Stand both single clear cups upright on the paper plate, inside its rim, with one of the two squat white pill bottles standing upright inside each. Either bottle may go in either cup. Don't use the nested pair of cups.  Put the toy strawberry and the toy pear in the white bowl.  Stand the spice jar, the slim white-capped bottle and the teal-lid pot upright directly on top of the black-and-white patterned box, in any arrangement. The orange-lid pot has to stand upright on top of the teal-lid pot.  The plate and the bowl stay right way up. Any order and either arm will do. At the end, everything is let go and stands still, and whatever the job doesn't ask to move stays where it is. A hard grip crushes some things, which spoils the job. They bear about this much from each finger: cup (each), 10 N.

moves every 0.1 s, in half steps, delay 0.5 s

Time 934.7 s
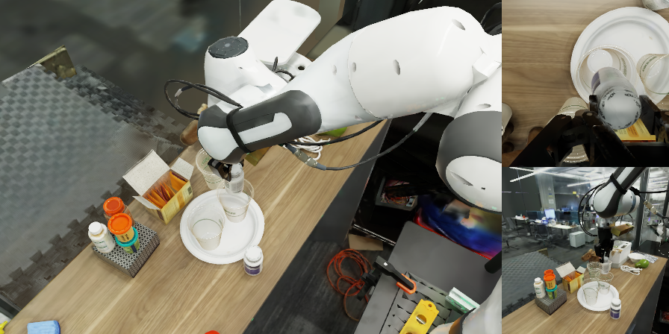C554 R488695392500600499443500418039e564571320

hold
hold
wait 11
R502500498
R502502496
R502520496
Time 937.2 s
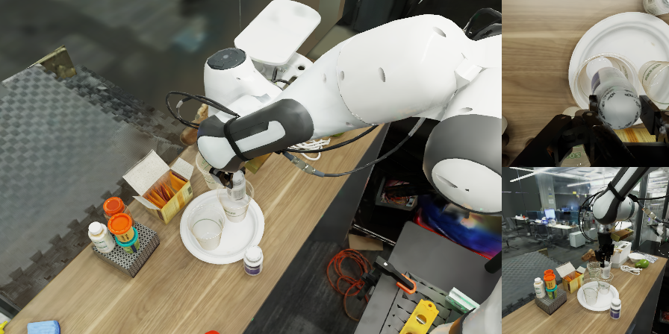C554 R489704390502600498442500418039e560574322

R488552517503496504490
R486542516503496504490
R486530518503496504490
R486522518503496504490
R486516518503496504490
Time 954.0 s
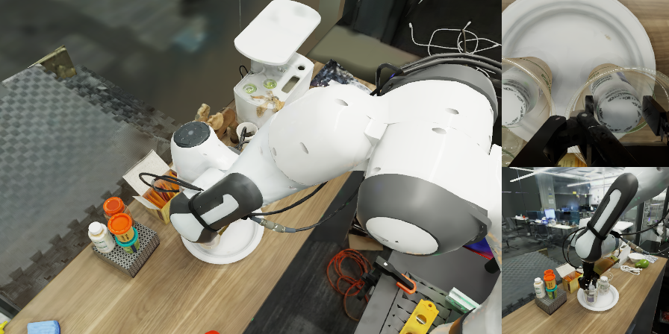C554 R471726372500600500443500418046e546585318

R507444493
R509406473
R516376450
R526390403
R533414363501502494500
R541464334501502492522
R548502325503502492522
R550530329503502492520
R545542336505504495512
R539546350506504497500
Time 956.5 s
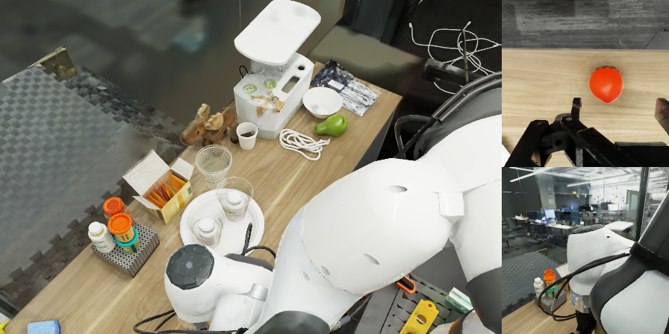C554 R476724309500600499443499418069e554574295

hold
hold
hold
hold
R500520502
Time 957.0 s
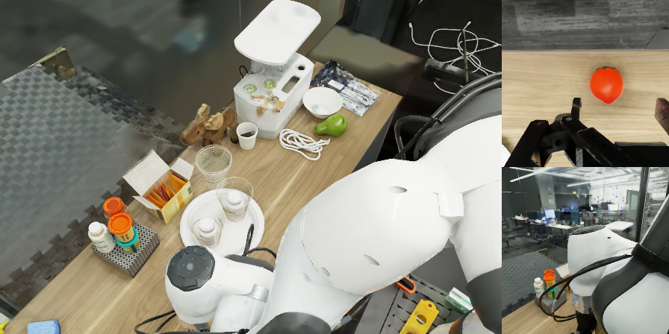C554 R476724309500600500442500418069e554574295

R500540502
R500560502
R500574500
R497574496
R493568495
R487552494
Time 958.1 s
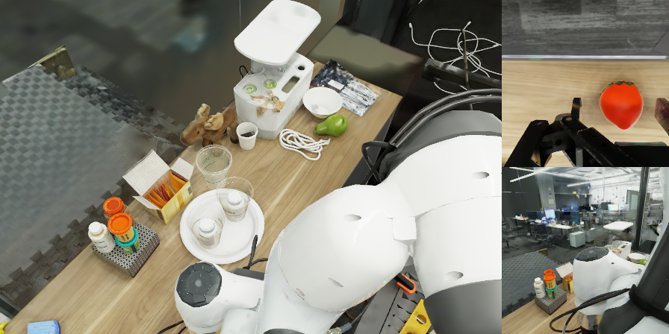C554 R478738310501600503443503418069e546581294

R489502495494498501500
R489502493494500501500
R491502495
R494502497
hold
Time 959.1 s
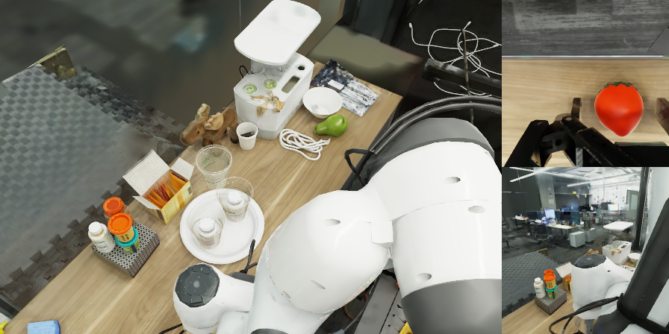C554 R476740310499600500443500418069e543584295

R502500500500500498460
R502500500500500498460
R502500500500500498460
R502500500500500498460
R502500500500500498460
R502500500500500500461
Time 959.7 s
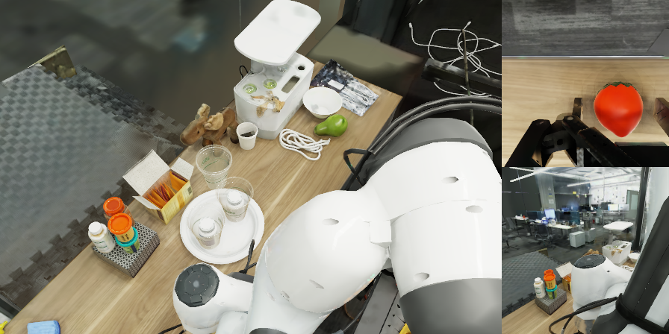C554 R476741310499600500443500418058e543584296

R500500502500500500461
R500500502500500500461
hold
hold
hold
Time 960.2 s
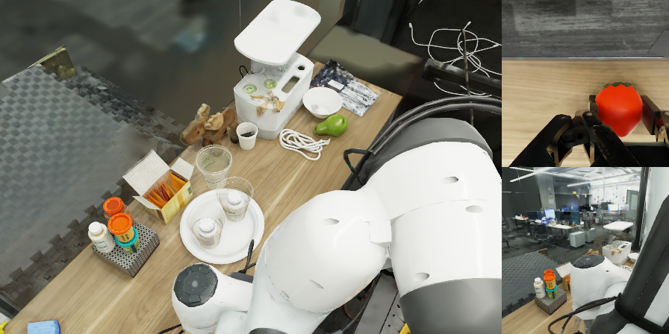C554 R476741309500600500443500418039e544584296

hold
R516484514
R531468528502502500490
R563456564504504500490
R591446594506508503490
R612446617508510503490
R621446630509512505490
R625450632511514507490
R625454632513514508490
R618456634515514510490
R610458635517514510490
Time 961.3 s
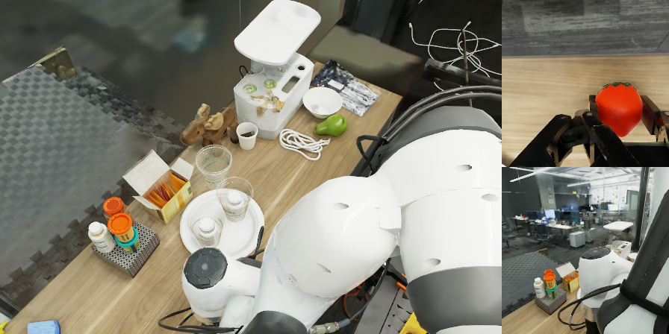C554 R486737325502600503438503421039e548580299

R599458639517516510490
R591460644517518510490
R578462649519518510490
R572462652519518510490
R563464655519518510490
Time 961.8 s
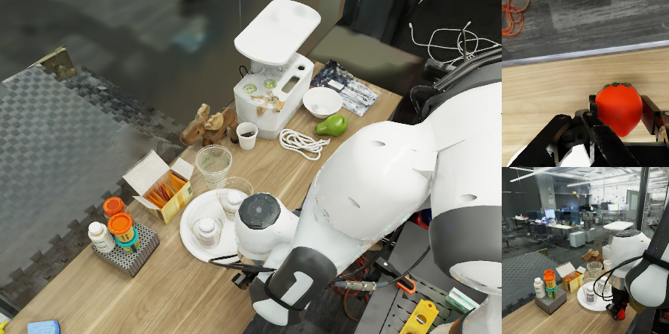C554 R506732351501599511430508429039e555574306

R559468661519518508490
R552470668521518509490
R549472673521518507490
R549476675522518505490
R548480677522518505490
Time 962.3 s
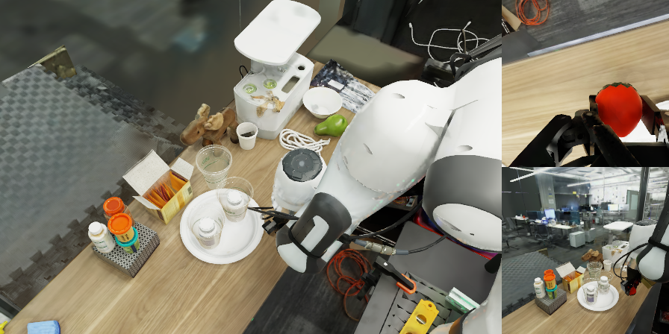C554 R522726381500598522420513442039e559573315

R546480679524518505490
R546482679522516505490
R544484679522516505490
R542484679520514504490
R542486681520514504490
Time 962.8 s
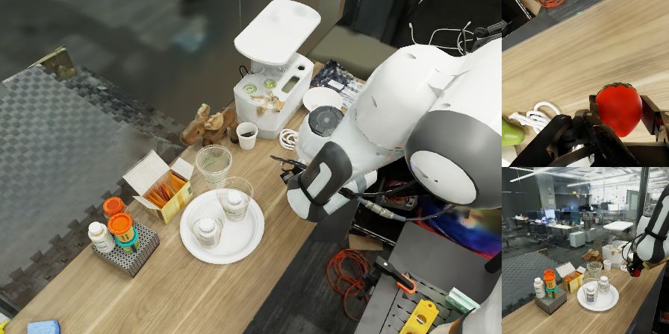C554 R535720416500594533411515457039e561576327

R540488680518514504490
R536502676513512506490
R533514671511510505490
R522536648507508505490
R512554627506506503490
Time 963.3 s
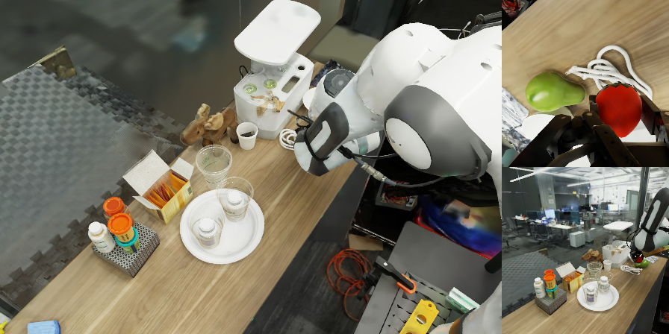C554 R547715449503590544406518471039e563584340

R497562590
R486562565
R481544540
R483524526
R486508516
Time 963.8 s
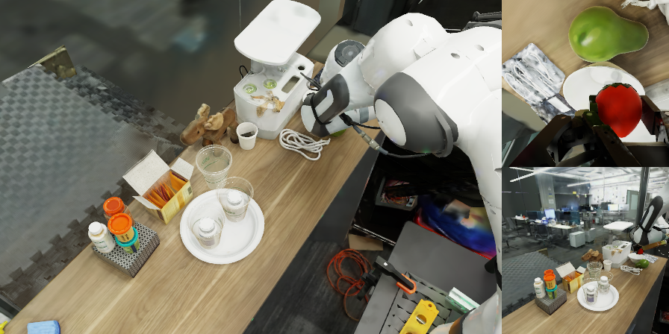C554 R556716474505587548404518479039e565594353

R489500511
R489498507
R491500505
R494502503
R496502501
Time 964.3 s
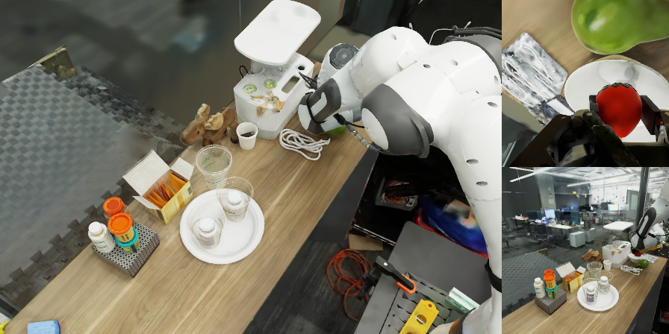C554 R556724481506587549404519479039e565603359

hold
hold
hold
hold
R502512512502492502490
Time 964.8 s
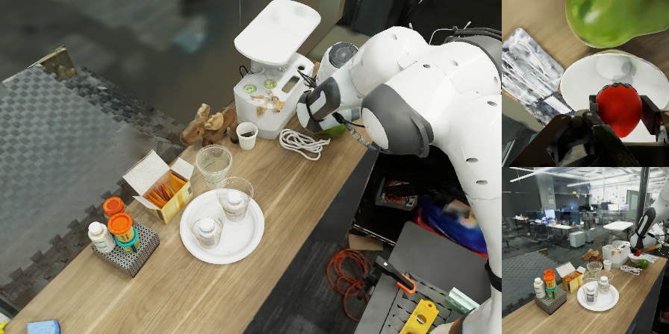C554 R554723482505587549404517479039e565604360

R507522525502486502490
R510534535501484504490
R512540546504484502490
R508542547506488501490
R500544544506492501490
R492538535506494499490
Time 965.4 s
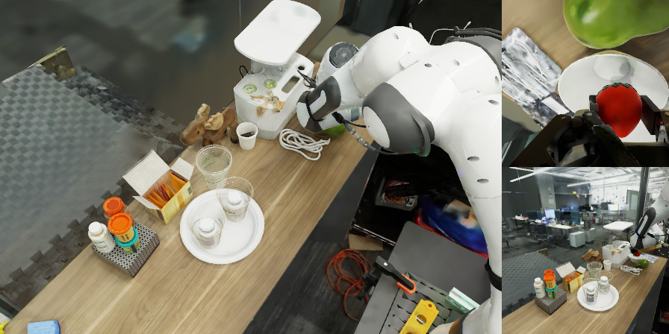C554 R554725482503588548404516476039e567605361

R488532529506496499490
R489520523506496499490
R492510517506496499490
R495502511506498499490
R497498510
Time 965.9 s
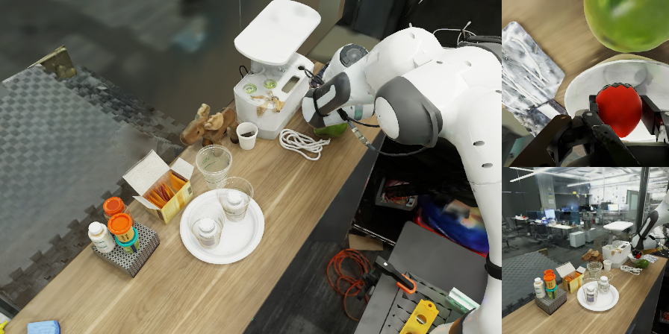C554 R557733488498588547405514471039e573612367

R497498508
R497498506
R500498504
hold
hold
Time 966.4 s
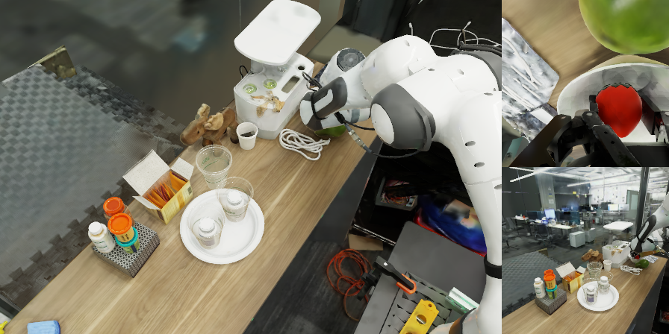C554 R555735490498588548406514470039e573615369

hold
hold
hold
hold
hold
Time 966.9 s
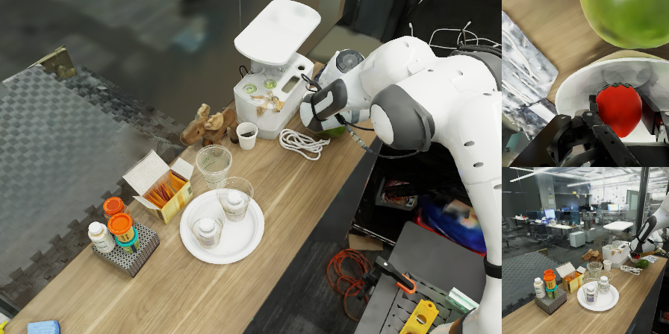C554 R555735491498587550406515469039e573616369

hold
hold
hold
R498500498498500500514
R498500498498500500513
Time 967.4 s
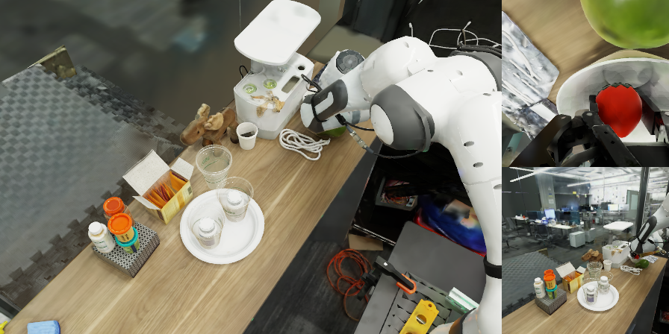C554 R555735491498586550406515470039e573616369

R498500498498500500513
R498500498498500500508
hold
hold
hold
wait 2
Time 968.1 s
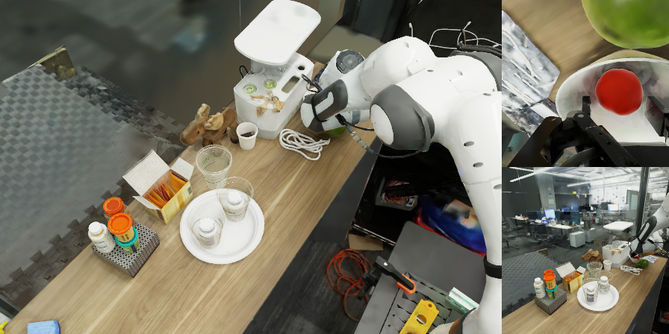C554 R555735491498586550406515470052e573616369

hold
hold
R502478484
R504456468
R505420444500502502500
R506390420500506502500
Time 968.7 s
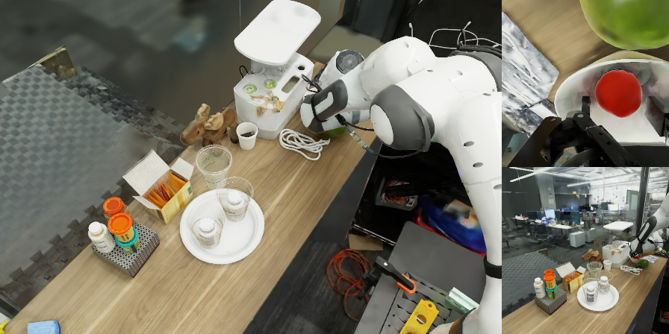C554 R555735491498587550406515470052e573615369

R509394410498542520500
R512408405496576536500
R516442407494600548500
R515468411491612553500
R518488418491618555530
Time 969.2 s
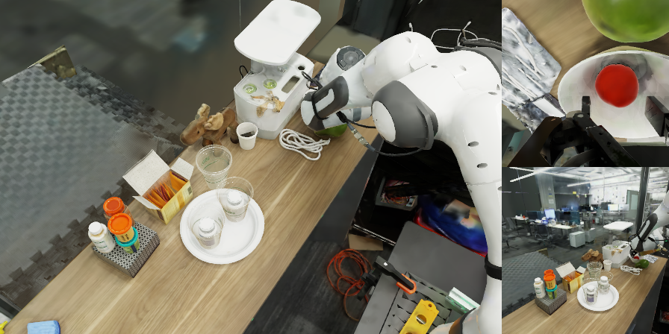C554 R555728488499587550406516471052e571610365

R523498426493620556530
R525506433493620556528
R526512435495620556520
R528522435495620556512
R531532433493618554505
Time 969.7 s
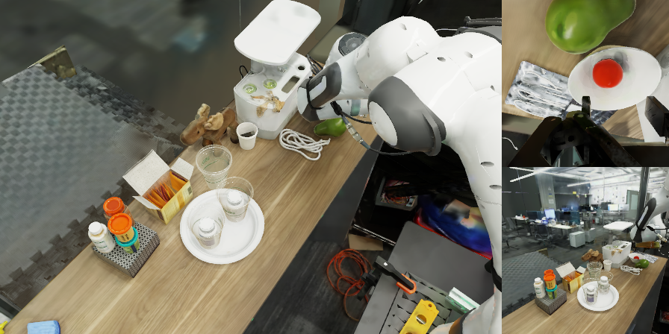C554 R557716474504589546408486536058e563596353

R526540451495586540500
R522544470497554524500
R518536486500528512500
R511526493501516506500
R506518497501508504500
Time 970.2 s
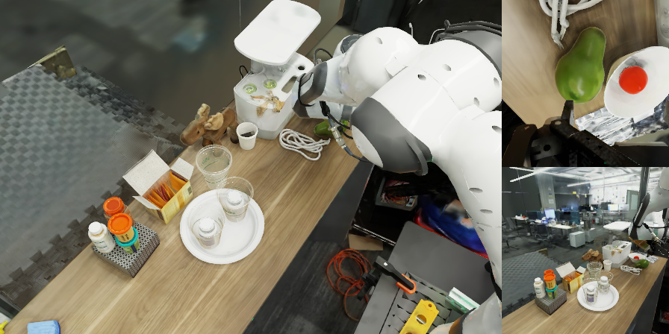C554 R560718463504592538466465587082e556595347

R504512499501504504500
R502510500
R502510500
R504508500
R506504503
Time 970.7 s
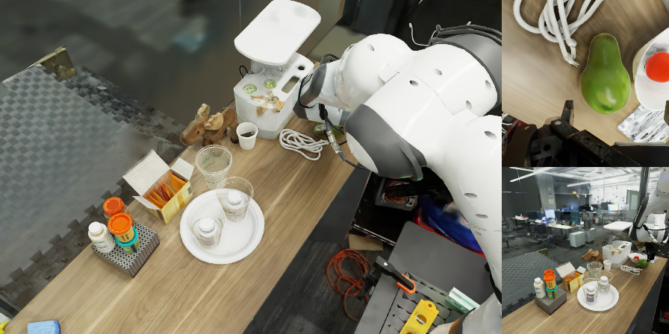C554 R562722461504593537483465592082e555596346

R505500505
R503500504
hold
hold
hold
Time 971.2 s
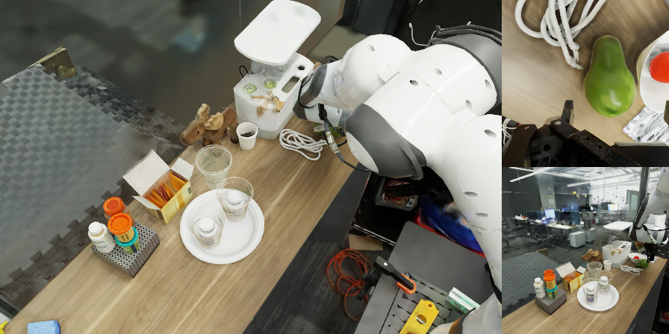C554 R562723460503593536486464592082e555596347

hold
hold
R503506504494536513500
R507516507489572527500
R509524511481600536500
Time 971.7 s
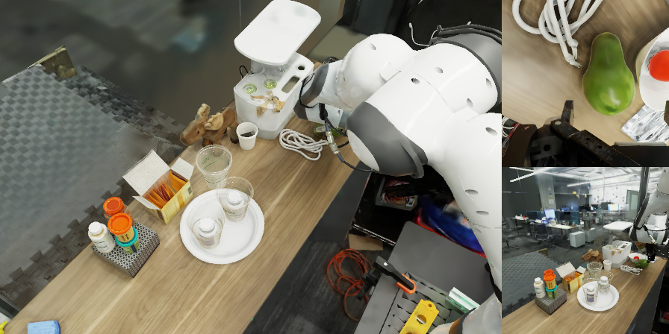C554 R563723461503593537485464592082e555596347

R508530515479612540500
R503544521485582526500
R501558522490550513500
R500564520496526503500
R500564520496514501500
R498554518496510501500
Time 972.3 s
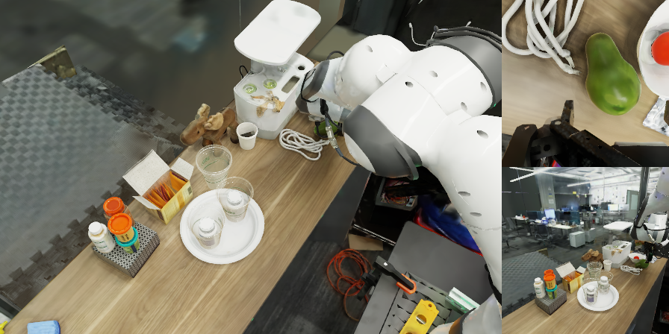C554 R564726461501595530528471592082e554599348

R498540518498506502500
R498524514498506502500
R497512512
R497504508
R495502505
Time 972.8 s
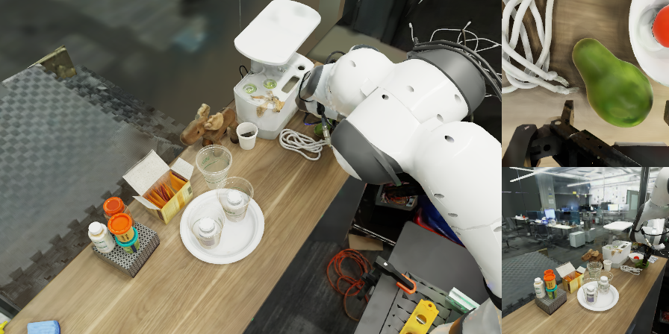C554 R565735463501596527546476585082e552607352

R496502503
R498502502
hold
hold
hold
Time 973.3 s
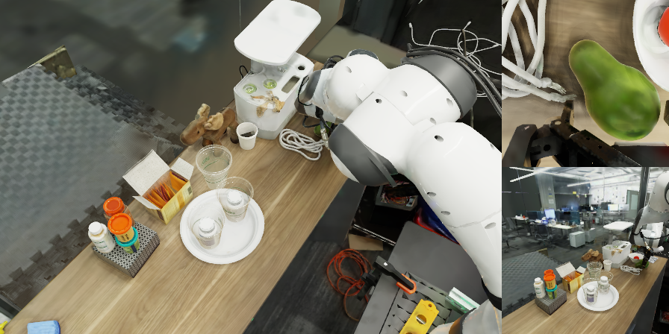C554 R565738465501596527547476585082e552611354

hold
hold
hold
hold
R502498500500500498460
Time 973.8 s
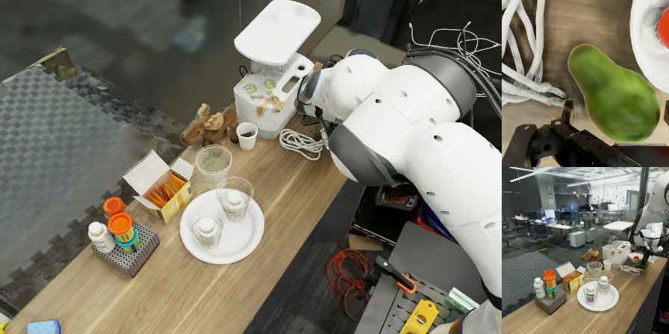C554 R564738465501597526549477584082e552611354

R502498500500500498460
R502498500500500498460
R502500500500498498460
R500500498500498498460
R500504496498500498460
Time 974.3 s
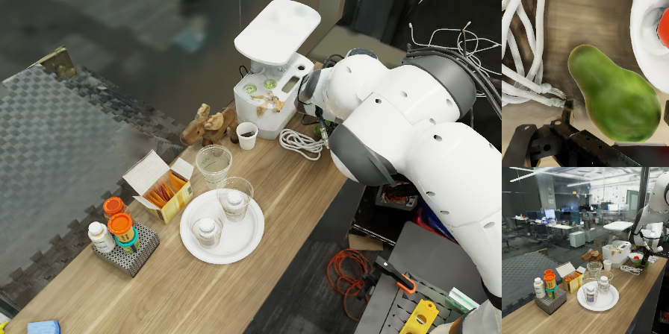C554 R564738465501597526549477584076e552611354

R499504494498500500460
R499506494498500500460
R499506494
R499506494
R499506494
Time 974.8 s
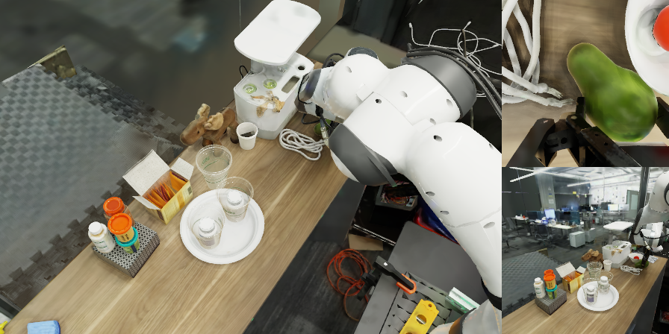C554 R565737466501596526549476584061e552611354

R499506494
R499506494
R499506494
R499506494
R499506494
R499506494
R499506494
R499506494
R499506494
R504482484
R509458473
R514408466502502502490
R517358460503504506490
R497354510506508515490
R475372553507512521490
R465422584507514523490
R465468600508512519490
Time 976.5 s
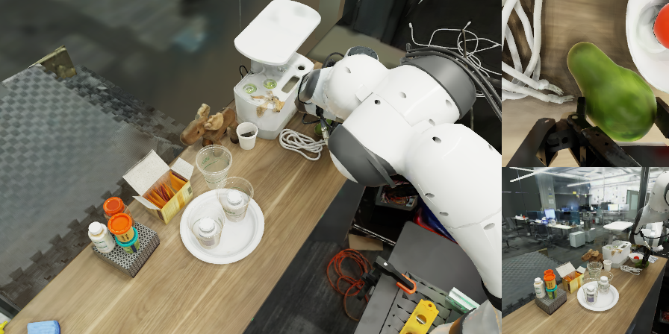C554 R566734465503596526548475584060e552608352

R473504587506508513490
R477530570505506507490
R484528546503504504490
R488518533
R489502525
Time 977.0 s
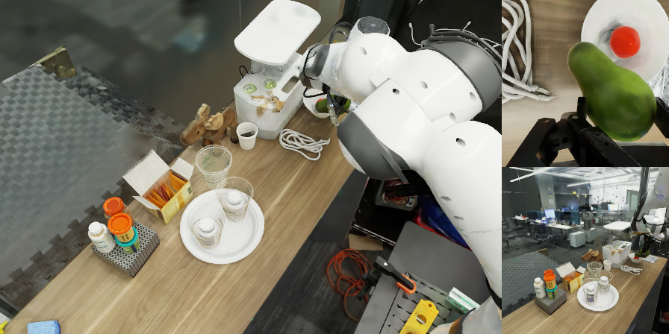C554 R563716472496595530555477580060e554602350

R491490521505500505490
R494484519505500507490
R496482518503500506490
R496486516503500506490
R495490509
